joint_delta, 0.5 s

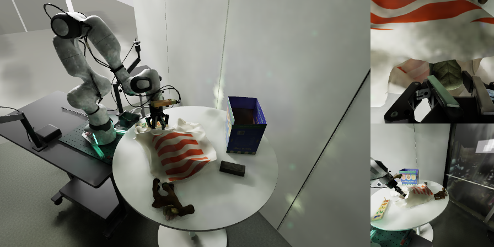R joints 0 -19 27 -165 -43 150 -92, 364 100 91, 33 -38 -86, -43 -88 22, 52. Camera 941 -609 857, -39 68 -62, 87 50 0

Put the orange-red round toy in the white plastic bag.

R502502499500494504507519
